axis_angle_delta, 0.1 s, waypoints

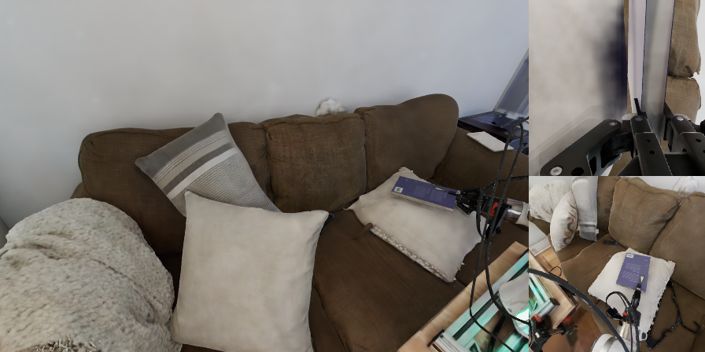R 384 -468 200, 93 34 -14, 13 4 99, 16. Camera 67 704 859, 69 -44 -57, -51 -86 5

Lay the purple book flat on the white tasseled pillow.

position: 0.0 -0.2 0.3; rotation: 0.37 -0.66 -0.65 0.4; gripper: 0.0
